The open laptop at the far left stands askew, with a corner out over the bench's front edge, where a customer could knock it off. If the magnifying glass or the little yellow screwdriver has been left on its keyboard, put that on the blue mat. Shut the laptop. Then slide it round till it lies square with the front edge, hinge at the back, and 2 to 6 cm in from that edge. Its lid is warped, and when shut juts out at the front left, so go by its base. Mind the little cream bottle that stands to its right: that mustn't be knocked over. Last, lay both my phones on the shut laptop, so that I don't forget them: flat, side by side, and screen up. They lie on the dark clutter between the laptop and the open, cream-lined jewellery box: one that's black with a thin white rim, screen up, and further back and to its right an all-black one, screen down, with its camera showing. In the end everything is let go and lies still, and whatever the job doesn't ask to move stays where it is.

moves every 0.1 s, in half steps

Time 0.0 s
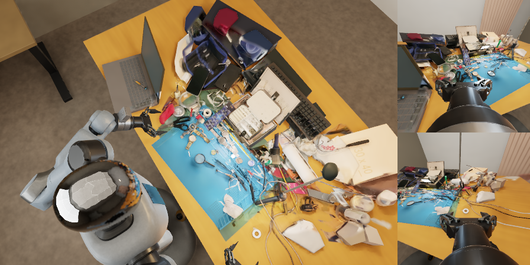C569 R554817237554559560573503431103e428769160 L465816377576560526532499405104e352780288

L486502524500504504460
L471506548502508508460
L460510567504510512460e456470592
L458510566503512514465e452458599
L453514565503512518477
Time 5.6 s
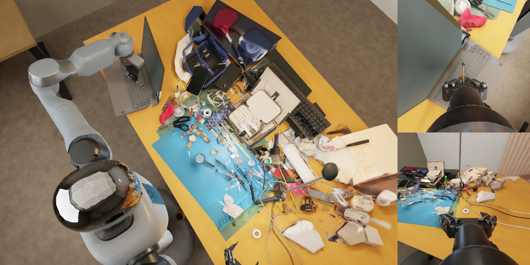C569 R554817237554559560573503431103e428769160 L420832442498600500442499419009e364728379

L512438503
L511480502
hold
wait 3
L518498474
L532498447
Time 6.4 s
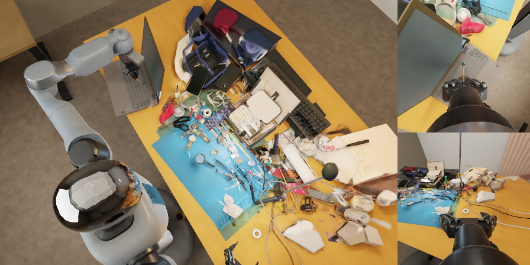C569 R554817237554559560573503431103e428769160 L422827441499600501442501418009e362729378

L529498457
L530496458
L534496448500504500492
L542498434500506500492
L531498453
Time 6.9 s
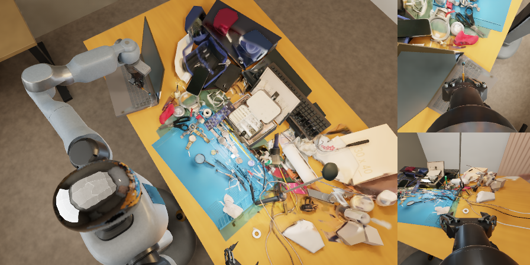C569 R554817237554559560573503431103e428769160 L430826427499600501441500419009e360730376

L531498453501506498492
L533500445501506498492
L539500435498508499492
L528500454
L528500454500506500492
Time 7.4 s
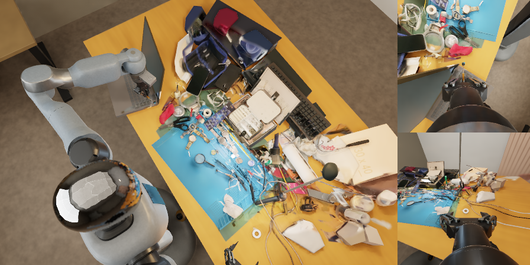C569 R554817237554559560573503431103e428769160 L438826414500600501438501422009e359730376

L534500444500508500492
L541500432500512500492
L529500452500510500492
L527500451500510500492
L531502444500510500492
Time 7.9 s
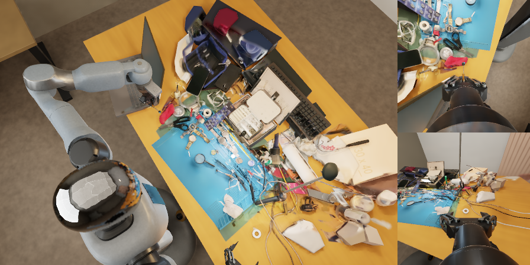C569 R554817237554559560573503431103e428769160 L446826401500600501432501426009e361729377

L540500433500516500492
L527500451500512500492
L527500451500512500492
L532502442499514502492
L539500432499518502492
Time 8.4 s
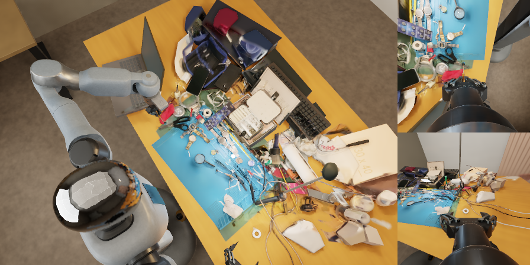C569 R554817237554559560573503431103e428769160 L454826387500600501424501435009e367727382

L526500453500512500492
L526500453500514500492
L532502442500518500492
L539500432498522499492
L525502452500516500492
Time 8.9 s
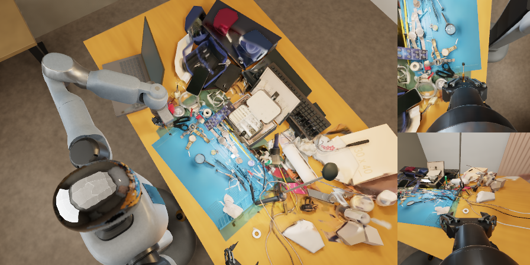C569 R554817237554559560573503431103e428769160 L462826374501600501416501446009e377724387

L523504453500514500492
L530508443499516502492
L534510436496522500492
L522504464503510499492e555454517
L509502482
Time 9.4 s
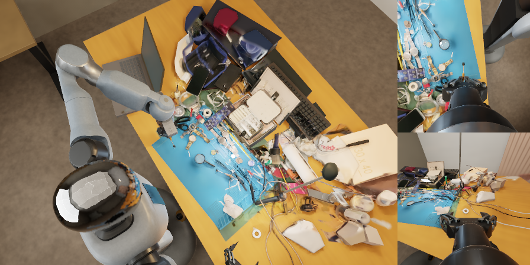C569 R554817237554559560573503431103e428769160 L468828361501600498410500456009e392717392

L516510482506502501492
L524522468506504501492e645388499
L528530454503506502492e644428494
L522542460503504502492
L518556462
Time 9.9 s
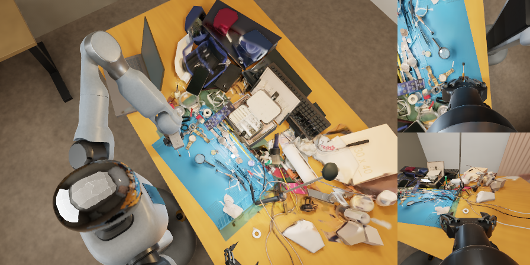C569 R554817237554559560573503431103e428769160 L475835351501600501409501458009e421698392

L510538480
L506526494
L507532500e551492489
L501524498500500500523e545486487
L501506505502502501523
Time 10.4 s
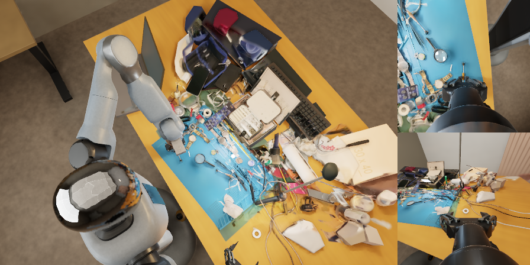C569 R554817237554559560573503431103e428769160 L476842348500600501409500458019e433699391

L504500505500500500518
L505500503500500500506
hold
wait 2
L500490500
L500478500
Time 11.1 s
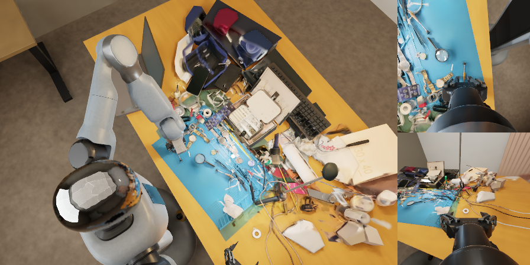C569 R554817237554559560573503431103e428769160 L476841349500600501409501458031e433697390

L500444500
L498416499e477410465
L504442498e493430470
L501482503
L492502498
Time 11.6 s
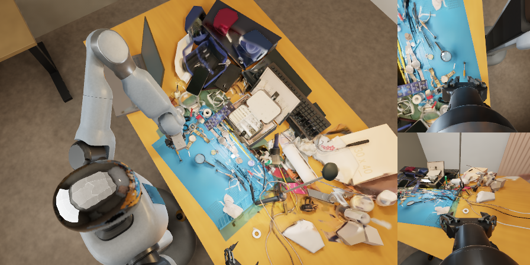C569 R554817237554559560573503431103e428769160 L477830350500600501409501458031e430686386

L496500495
L498500496
hold
hold
hold
L491482530500502504540
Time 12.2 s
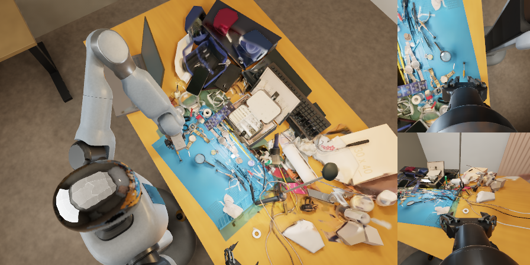C569 R554817237554559560573503431103e428769160 L475829349499600500409499459036e429684385

L484462561498502511540
L491446595502500513540e478432459
L490440609502502513522e483434459
L490436618503502511510
L489438615502500508500
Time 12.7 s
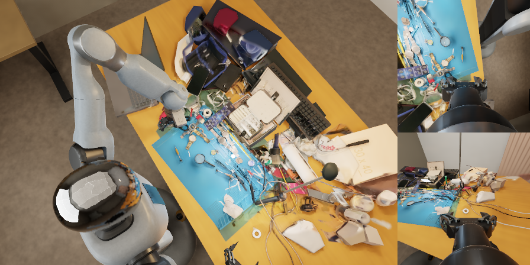C569 R554817237554559560573503431103e428769160 L470817368487599498408487462082e423673379

L490438613504502505500
L488438612507502504500
L487436611508502502500e455492494
L487436611509502501500e451496496
L487438607514500497500
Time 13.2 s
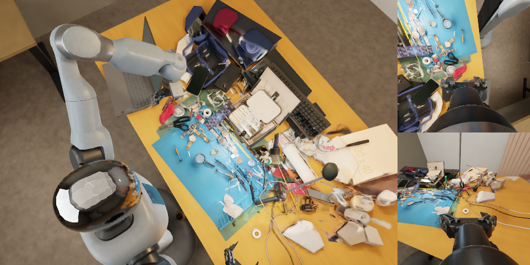C569 R554817237554559560573503431103e428769160 L465800398482598504408485465082e413668375

L486436608516502496500
L486448589514502497500
L488460577514500497500
L487466567514500497500
L493474547511500497500e478504501
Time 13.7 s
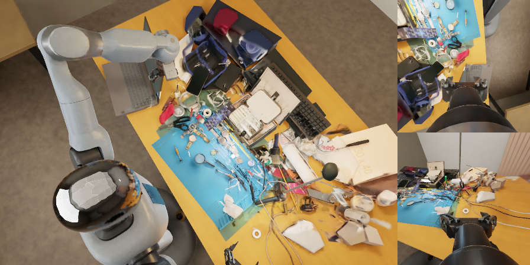C569 R554817237554559560573503431103e428769160 L461790416484597516407490465082e407666372

L491484550511500497500e479508504
L487490564515502498500
L484490572518500497500
L489492545511500497500
L491496539508500498500
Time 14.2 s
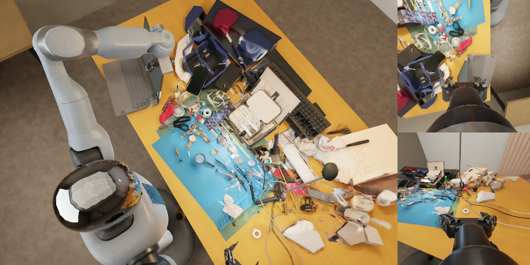C569 R554817237554559560573503431103e428769160 L458787431486595528406496466082e403667373

L491498541510500499500
L488500539510500499500e486512508
L490502532508500498500e486512508
L495502523
L497498521505500499500
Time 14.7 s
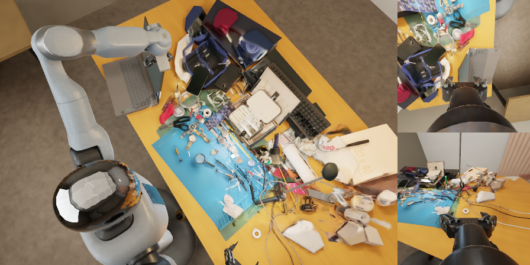C569 R554817237554559560573503431103e428769160 L455788438487593534406499466082e401668374

L498498520
L496500514503500499500
L497500517505500499500
L495500516
L496500514
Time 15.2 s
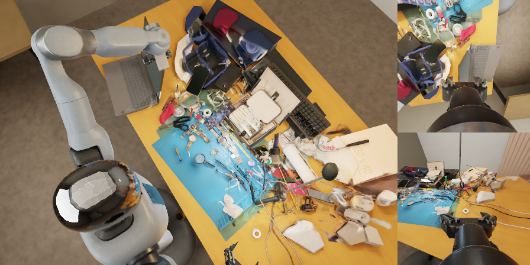C569 R554817237554559560573503431103e428769160 L454788442487592537406500466082e401668374

L499500509
L500498507
L500500504
L500500504
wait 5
L500512504
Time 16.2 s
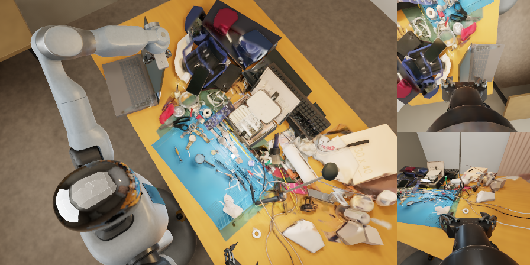C569 R554817237554559560573503431103e428769160 L454788443487592537406501466082e401669374

L498524508
L492542514
L488554521
L467544508
L448524497498498496500
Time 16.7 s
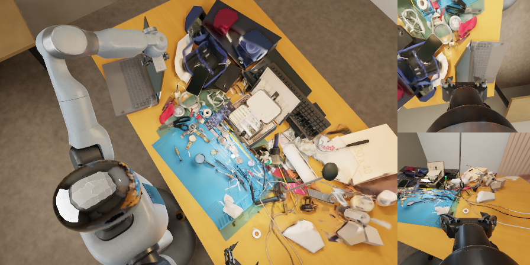C569 R554817237554559560573503431103e428769160 L449798446488592537406501466082e400673377

L441502481495496492500e429504483
L438490472494494494500
L439490470492494498500
L438496467490494494500
L432500461487492490500
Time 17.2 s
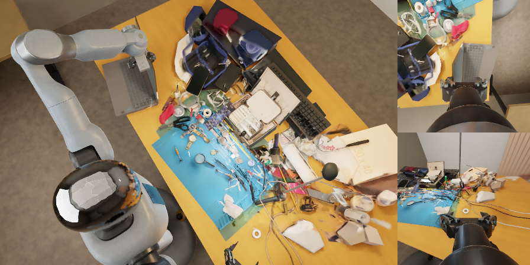C569 R554817237554559560573503431103e428769160 L437796442493594532407505463083e386672371

L438502463489492491500
L441506462487490490500
L439510461484490488500
L444510466486492489500
L442516468486490489500e463504473
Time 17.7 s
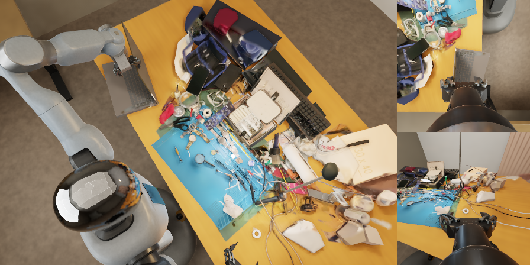C569 R554817237554559560573503431103e428769160 L421798432502598519412511454083e374671362

L439522466485488486500
L445522471487490487500
L446528474489490491500
L443534478489490491500
L447534480490492494500
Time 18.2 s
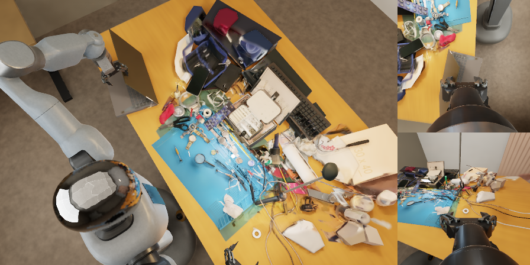C569 R554817237554559560573503431103e428769160 L407806425511599508417514446083e368672358

L452538483493496496500
L452546483498498496500
L454544484497496498500
L462548486
L464554490
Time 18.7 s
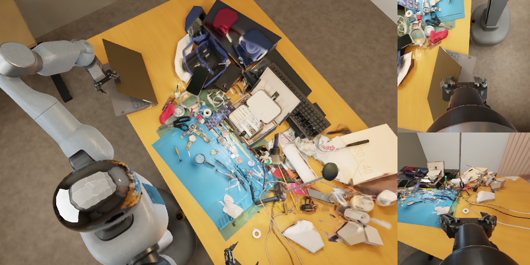C569 R554817237554559560573503431103e428769160 L397818421514599506419514444083e366676360

L468552488
L474554489
L475562492
L479552492
L484546495
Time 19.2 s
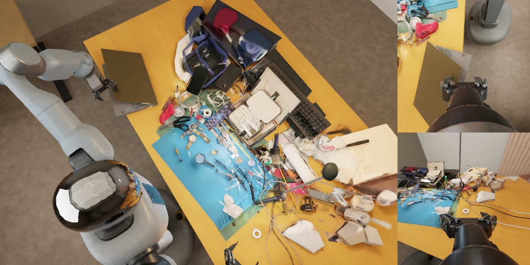C569 R554817237554559560573503431103e428769160 L391831418514599505419514443083e365682365

L488550500
L492542498
L494526499
L495516501
L496514500
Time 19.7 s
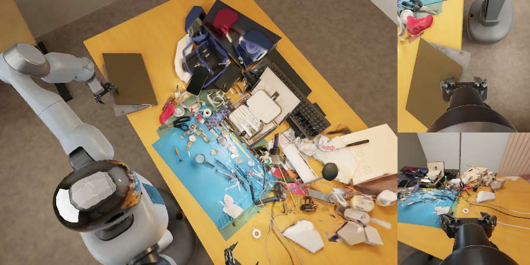C569 R554817237554559560573503431103e428769160 L389840418514599505419514443083e365687368

L499500497501496498460
L501488494501490494460
L500474481501480487460
L502466469501474482460
L505470461503472479460e501460471
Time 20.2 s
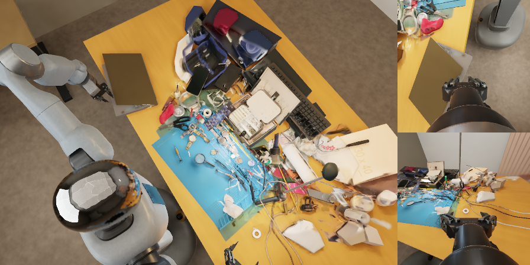C569 R554817237554559560573503431103e428769160 L389835416521597510429522433029e364683365

L507482450502470478471e499468474
L498494441500470481489
L501498452501476482500
L502500459500482484500
L503498476501490491500
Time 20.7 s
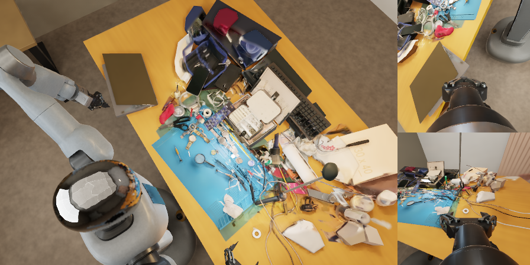C569 R554817237554559560573503431103e428769160 L389834404535592518452534420000e363679360

L501498482501490494500
L505498484501488491500
L501500479500490493500
L502498485501492494500
L503498488500492496500
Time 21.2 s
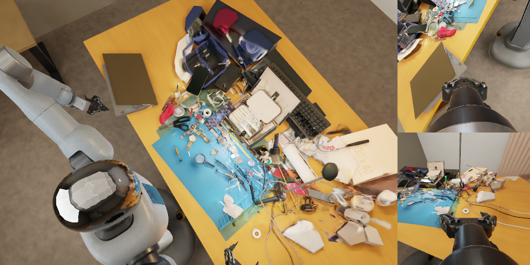C569 R554817237554559560573503431103e428769160 L389834400538590522460537416000e362679358

L503498488500492496500
L503496488501494494500
L501498487501494494500
L501498494
L504498498
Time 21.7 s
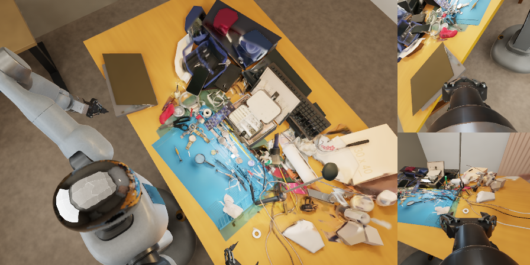C569 R554817237554559560573503431103e428769160 L389834398540588524466539415000e361679358

L504496500
L504498500
L504498500
hold
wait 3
L505510499
